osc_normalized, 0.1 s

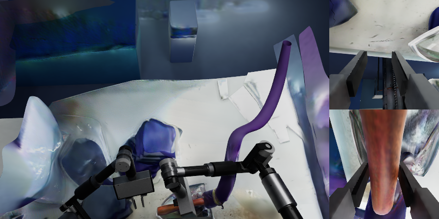R 206 -60 140, -11 -28 -95, 97 17 -17, 30. L 214 157 110, -55 -10 -83, 18 -98 0, 26. Camera 57 46 1337, 44 -1 -90, -4 -100 -1

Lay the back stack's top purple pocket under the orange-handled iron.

[-0.001, -0.004, -0.078, -0.004, -0.001, -0.004, 1.00, 0.000, 0.000, 0.000, 0.000, 0.000, 0.000, 0.36]
